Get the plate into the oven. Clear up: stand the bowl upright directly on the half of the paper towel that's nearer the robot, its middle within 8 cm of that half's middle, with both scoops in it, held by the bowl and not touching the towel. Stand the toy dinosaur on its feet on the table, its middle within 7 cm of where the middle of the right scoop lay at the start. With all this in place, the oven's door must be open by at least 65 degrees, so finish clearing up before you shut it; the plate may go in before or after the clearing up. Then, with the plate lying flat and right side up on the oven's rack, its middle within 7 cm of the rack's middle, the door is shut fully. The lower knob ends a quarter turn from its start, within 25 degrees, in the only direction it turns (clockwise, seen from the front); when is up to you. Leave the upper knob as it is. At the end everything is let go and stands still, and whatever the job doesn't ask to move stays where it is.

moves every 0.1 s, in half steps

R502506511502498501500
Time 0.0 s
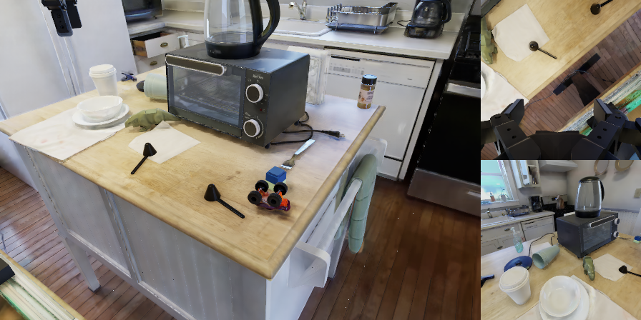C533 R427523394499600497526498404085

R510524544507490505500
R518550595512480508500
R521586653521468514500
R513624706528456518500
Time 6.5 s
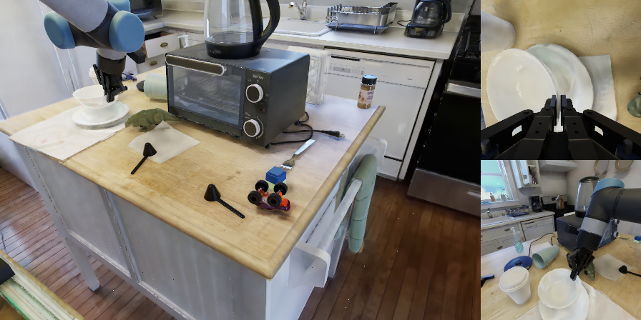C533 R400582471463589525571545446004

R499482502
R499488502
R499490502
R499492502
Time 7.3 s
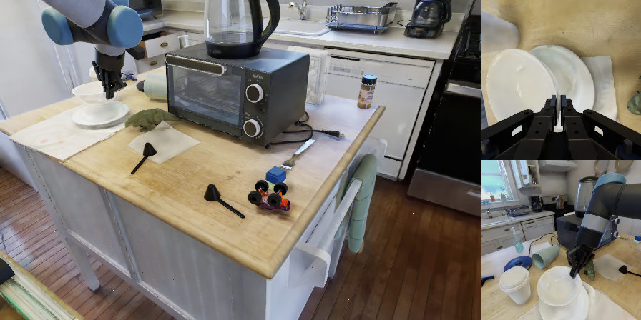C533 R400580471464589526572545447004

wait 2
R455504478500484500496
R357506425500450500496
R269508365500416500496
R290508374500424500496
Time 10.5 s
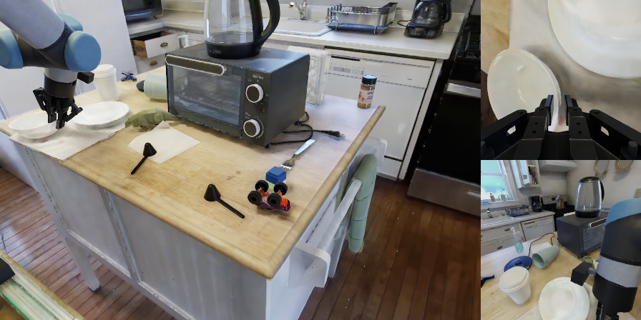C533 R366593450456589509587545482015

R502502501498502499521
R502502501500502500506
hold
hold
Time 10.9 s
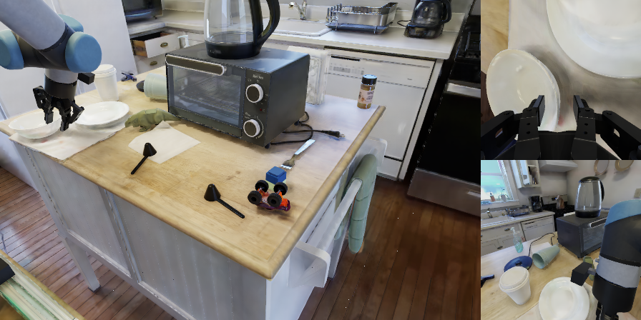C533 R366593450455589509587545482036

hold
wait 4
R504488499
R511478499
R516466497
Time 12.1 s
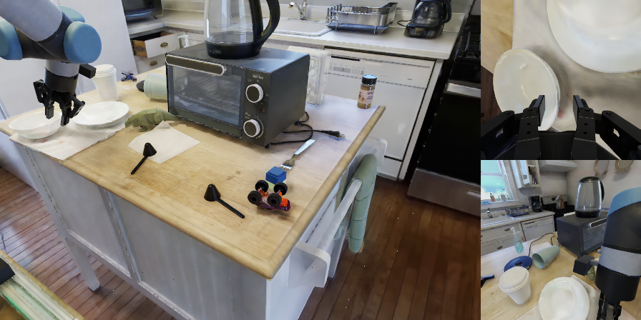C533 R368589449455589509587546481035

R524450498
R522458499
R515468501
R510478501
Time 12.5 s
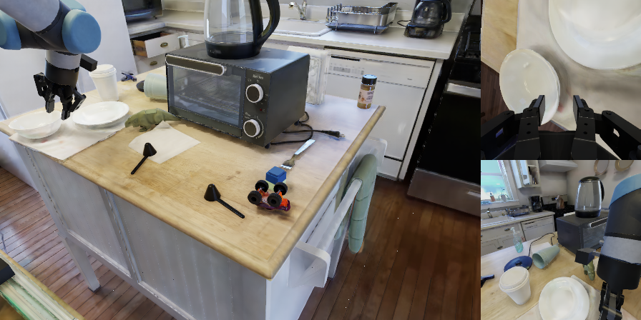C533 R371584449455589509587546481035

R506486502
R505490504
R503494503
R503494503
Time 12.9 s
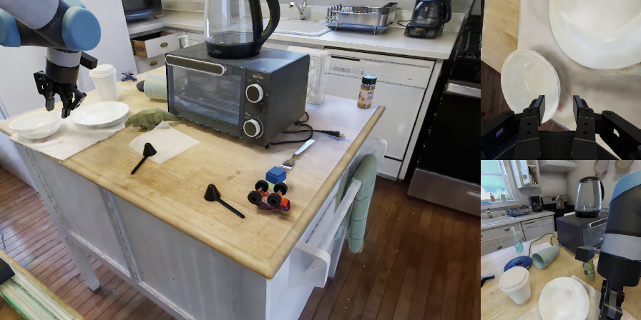C533 R371582449455589509587546481035

R501496503
hold
hold
hold
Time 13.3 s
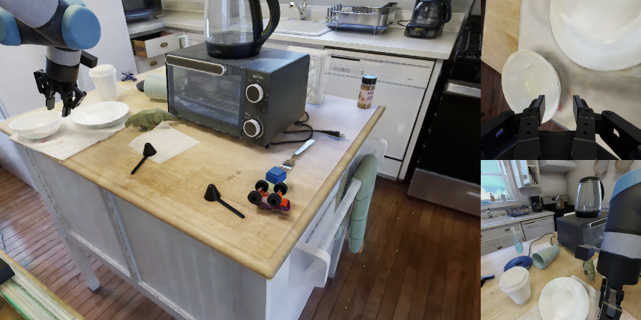C533 R372582449455589509587545482035

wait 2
R532506494500500494500
R617518479502500477500
R728530448501502456500
R712528449499502460500
R786530407494502445500
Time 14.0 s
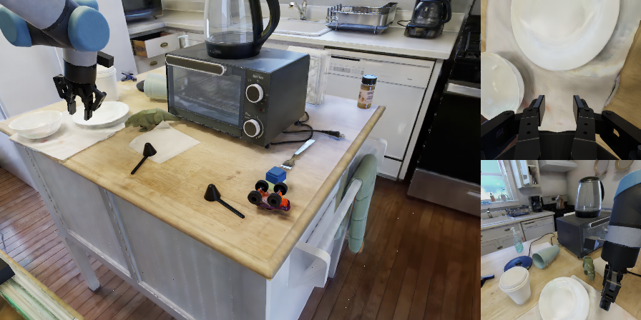C533 R391584445468594510592533482035

R720522420494502458500
R765518378486502449500
R700512400488502462500
R715508373483502458500
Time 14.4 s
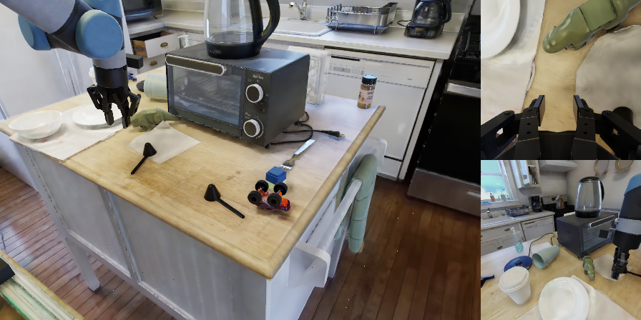C533 R421587434487599506597514480035

R681504381483502464500
R634502407486502474500
R585502436491502484500
R545502463494502492500
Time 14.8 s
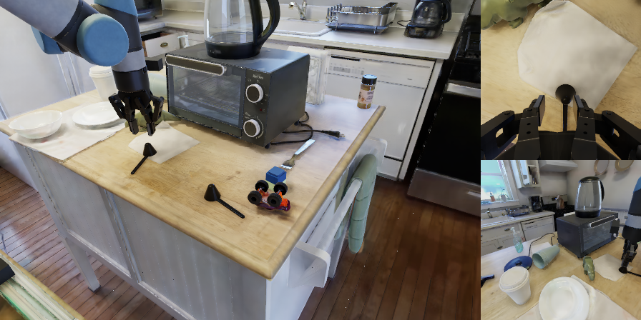C533 R438587423499600500598501479035

R522502480
R508502490
R502502494
R499502496
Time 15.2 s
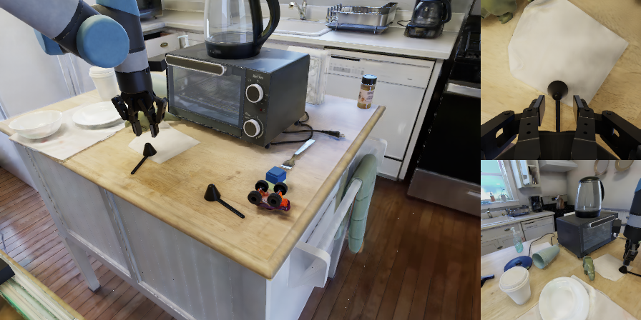C533 R440587421500600500598500478035

hold
hold
hold
hold
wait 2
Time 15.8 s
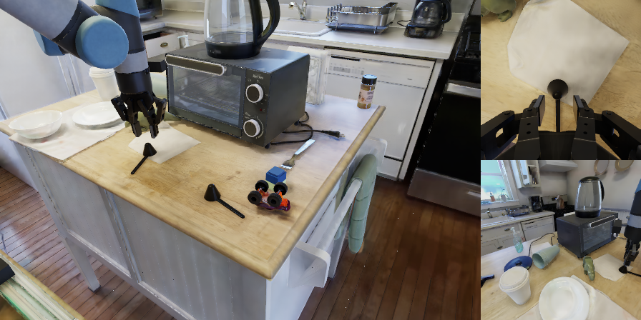C533 R440587421500600499598500478035

R499512502500500500516
R499524502500500500516
R497536501500500500516
R497544501500500500516
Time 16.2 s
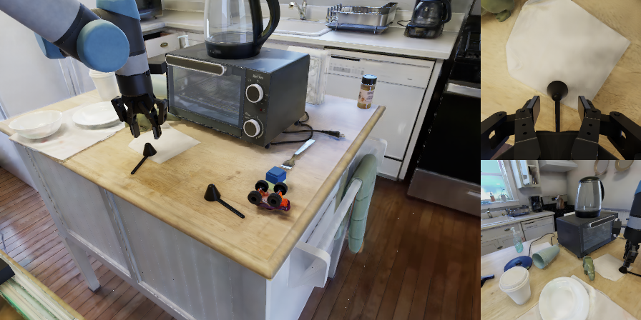C533 R440589421501600500598499478049

R496548501
R496552501
R494552500
R494546500
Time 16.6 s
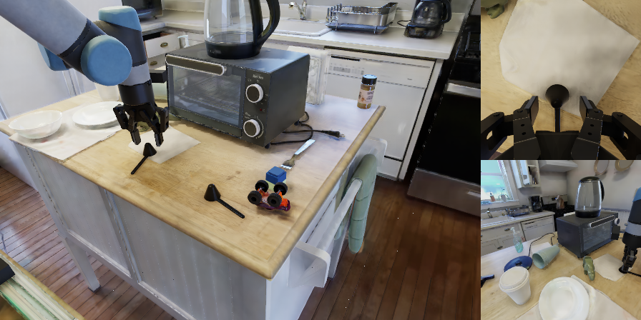C533 R440594421501600500598499478051

R496534501
R496522501
R496514501
R496508501
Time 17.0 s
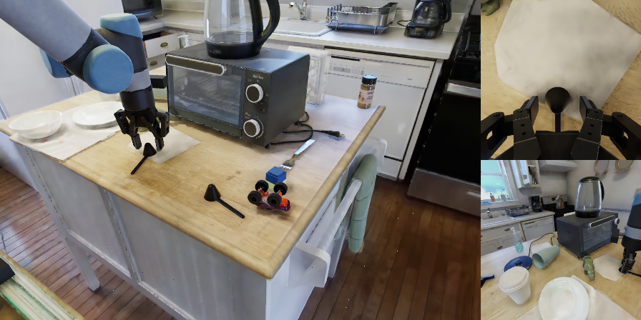C533 R440597421501600500598499478051

R496506499
R498506499
R498504499499500502460
R498504499499500502460
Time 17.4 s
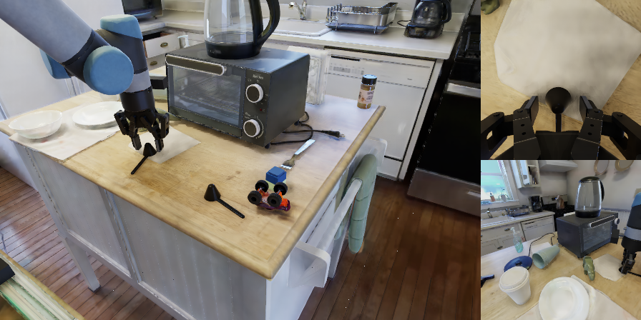C533 R440598421501600500598499478051

R498502499499500502460
hold
R500498500500500500461
R502498501500500500472
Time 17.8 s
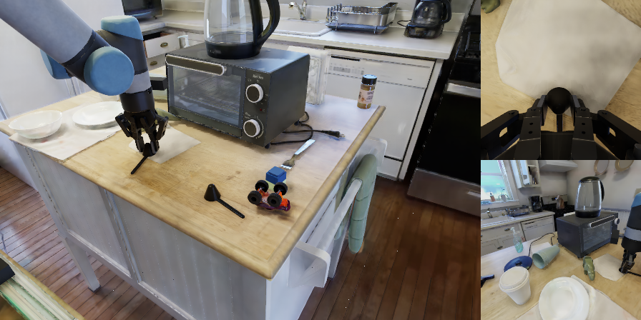C533 R439598421500600499598500478029

R502498501500500500471
R502498501500500500471
hold
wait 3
R502488501
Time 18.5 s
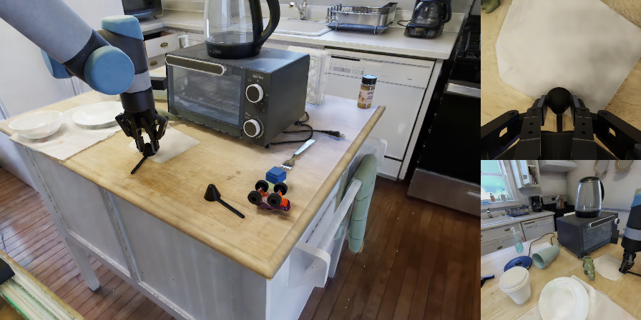C533 R439598421500600499598500478029

R502476501
R502464501
R502456501
R500452500
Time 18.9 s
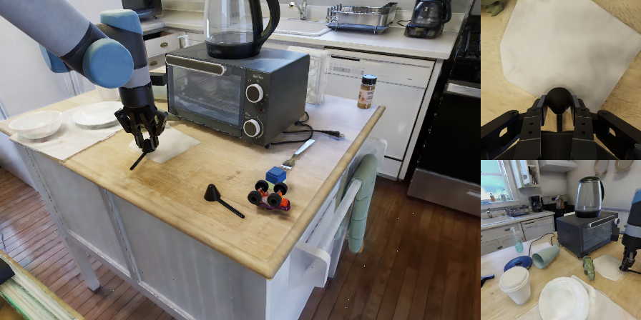C533 R440595421500600499598500478029

R500450500
R500448500
R500448500
R500456500
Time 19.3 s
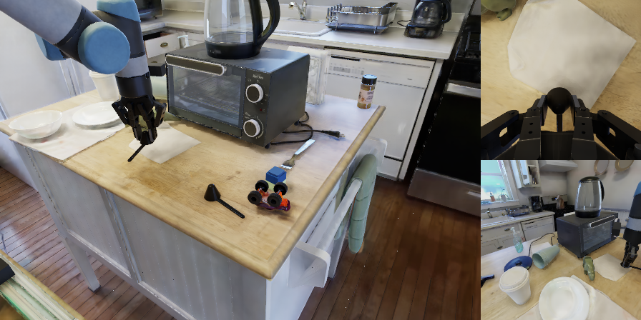C533 R440589421499600499598500478029

R500470500
R500480500
R500490500
R500494500
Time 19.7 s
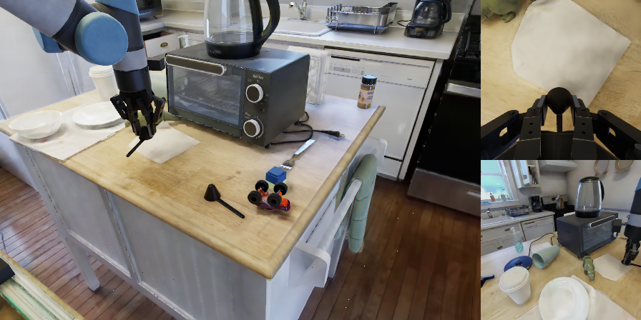C533 R440586421499600499598500478029

hold
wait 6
R492500510
R466498537496498505490
R424496573490498511490
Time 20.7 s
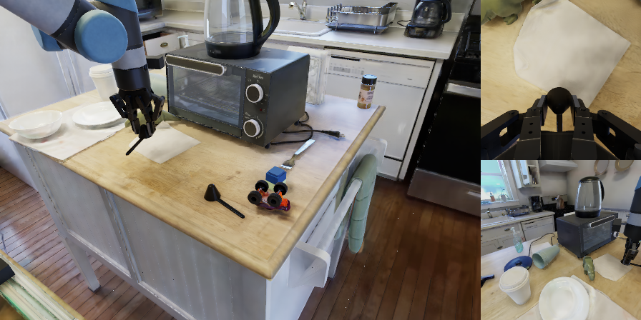C533 R438585422499600499598500478029

R368494613481498517490
R309492641472498520490
R335494616476498515490
R290492622469498515490
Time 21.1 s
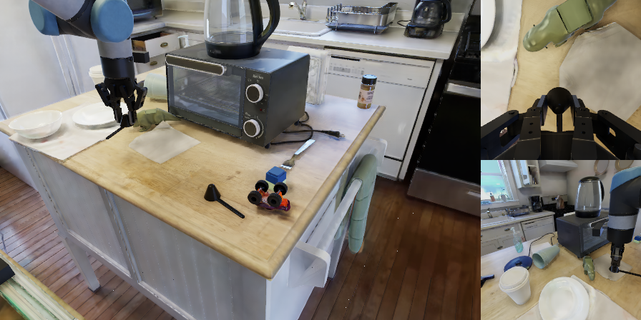C533 R421584437492599491598506479029

R253488615464498511490
R293492589470498509490
R258488581465498505490
R239488562461498501490
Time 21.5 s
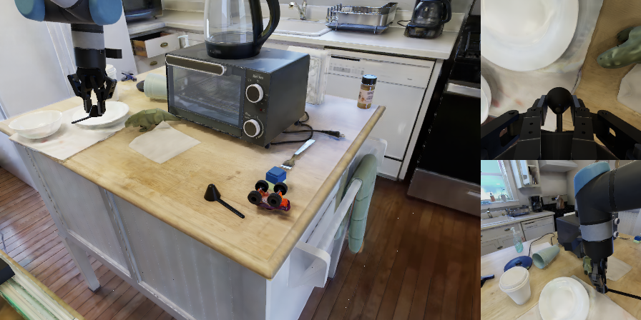C533 R398582448489597479597507479029

R290490544468498500490
R283490528468496495490
R301490514472496495490
R333494506477496494490
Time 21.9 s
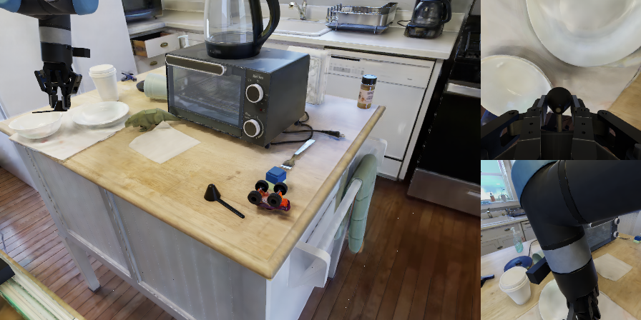C533 R368580454490593465598503479029

R381496501483498494490
R427500498489498496490
R461502497494500498490
R480504497
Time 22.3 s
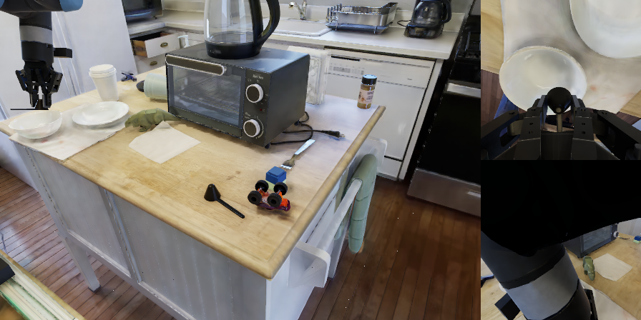C533 R357579454492591460598500480028

R490506499
R494506500
R496506499
R498504499
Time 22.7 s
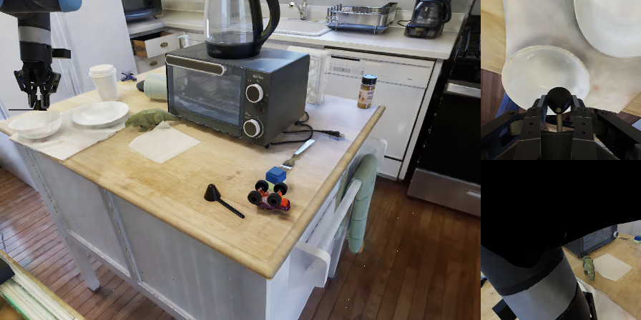C533 R356580454492591460598500479028

hold
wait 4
R500512500
R500524500
R500536500
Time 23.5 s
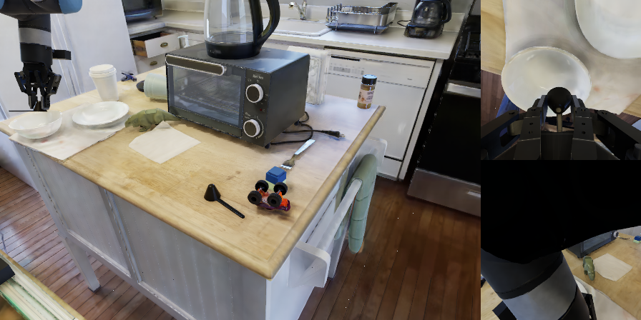C533 R356581454492591460598500479028

R501544498
R501548498
R501550498
R501550498
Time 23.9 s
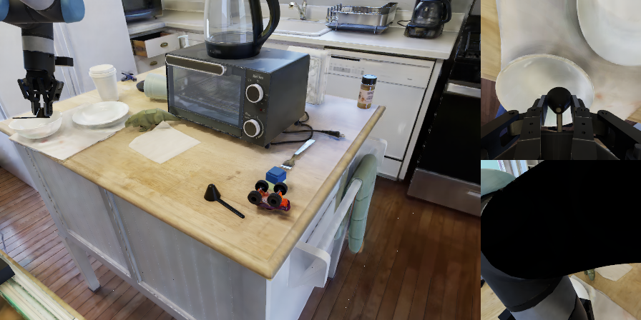C533 R356585454492591460598500479028

R501548498
R501538498
R501526498
R501516498498500499514
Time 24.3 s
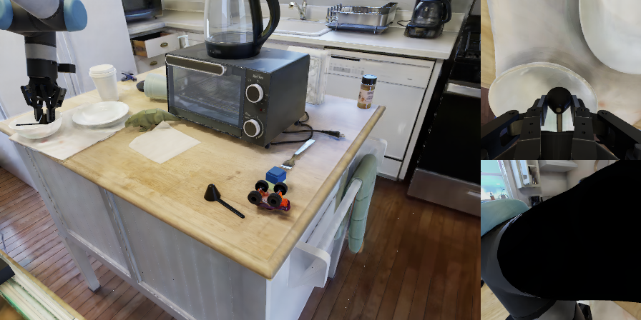C533 R356591454492591460598500479028

R501508498498500499510
R501504496498500499510
R501502498500500500510
R501500498500500500506
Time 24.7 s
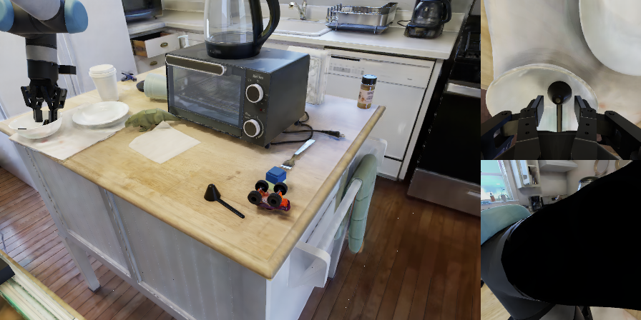C533 R356592454492591459598500480039

hold
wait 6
R499486502
R499474502
R500464500
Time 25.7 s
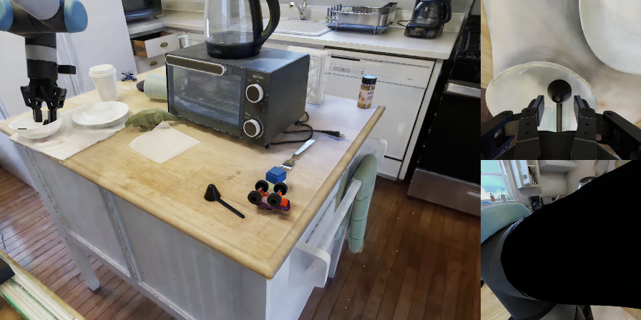C533 R356591454492591459598500480038

R499454502
R499450502
R499448502
R499448502
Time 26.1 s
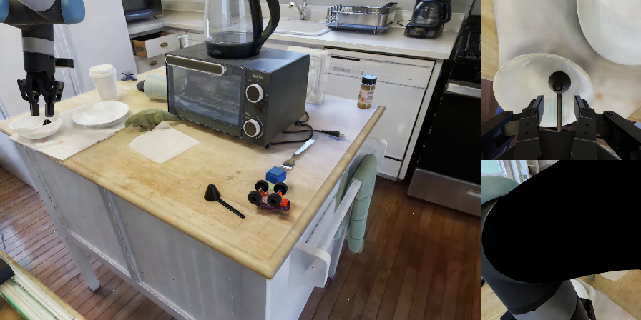C533 R356586454492591459598500480038

R499446502
R499456504
R501468504
R501478504
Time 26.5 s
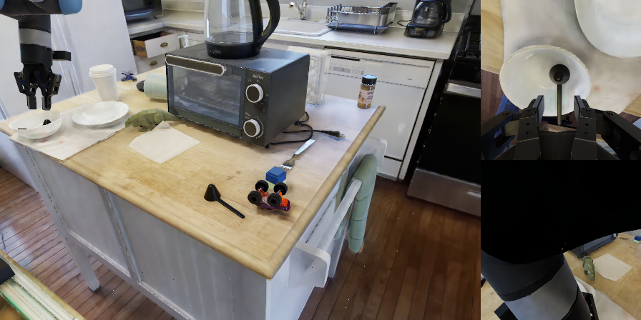C533 R356581454492591459598500480038

R501486504
R499492502
R499494502
R499496502
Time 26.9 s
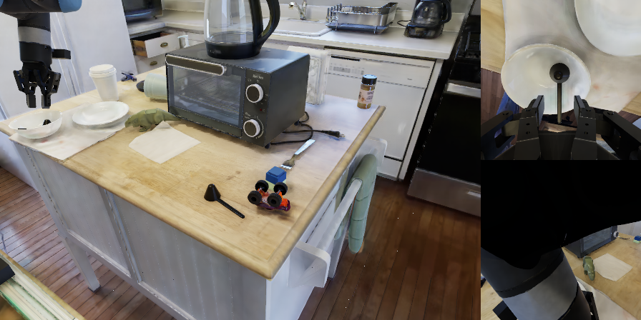C533 R356580454492591459598500480038

R499496502
hold
hold
hold
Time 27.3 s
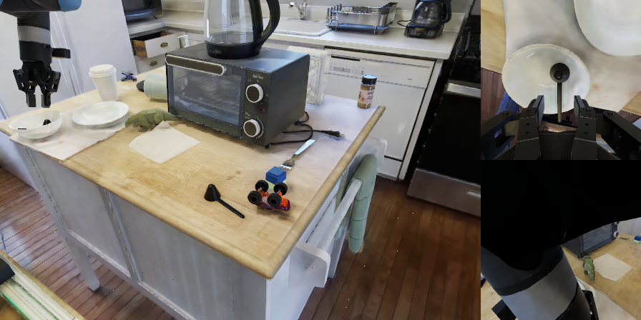C533 R356579454492591460598500479038

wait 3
R515502501501504498500
R557506505505514498500
R619510505511530493500
R692514501516550491500
R757518485520568486500
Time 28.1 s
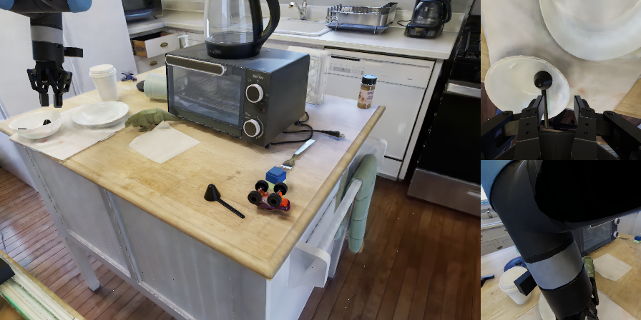C533 R365580455490592463596499472038

R718514482517558487500
R750516462519570483500
R770518435520578479500
R718514440516564484500
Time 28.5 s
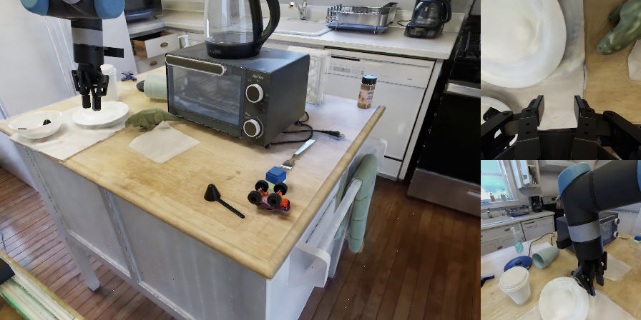C533 R398581452487596475582496443038

R737514415517570481500
R736514393515572480500
R684512409512558483500
R677512398512560483500
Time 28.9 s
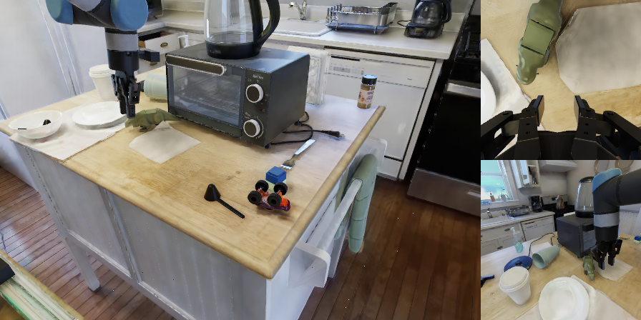C533 R425583442489598486563495422038

R653510401510554484500
R623508414506544487500
R586506435505532491500
R552506459502520494500
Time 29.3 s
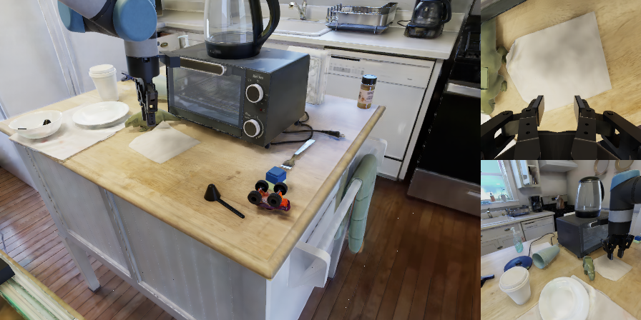C533 R440583432492599491547495412038

R527504476501510498500
R513504486
R505504491
R502504494
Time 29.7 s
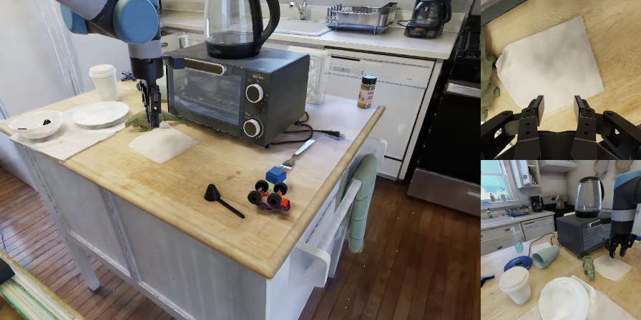C533 R443584430493599491544495410038

R501502496
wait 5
R511502491501504498500
R546504465503518499500
R593506426504536495500
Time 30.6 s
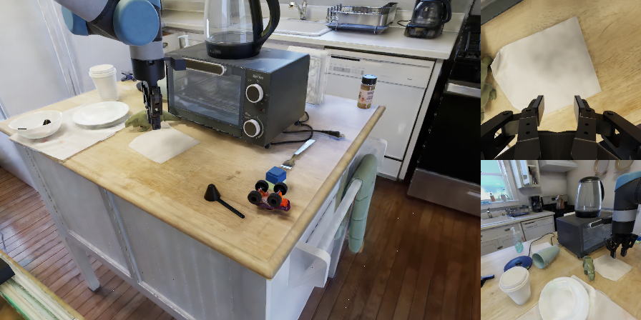C533 R445584428493599492542495409038

R642508378505556493500
R676510328508574490500
R644508353505562491500
R649510325505570491500
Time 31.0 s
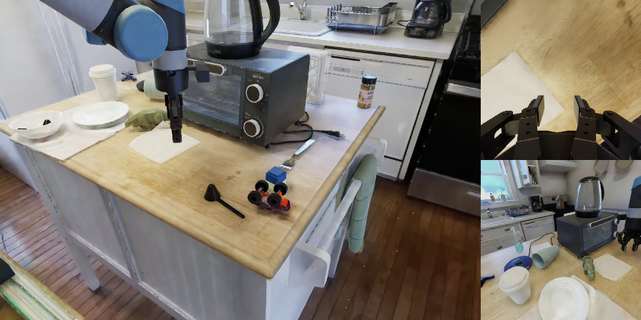C533 R463585412494600495518496402038

R641510306505574491500
R637510289506578489500
R618508293506574489500
R589506330503560491500
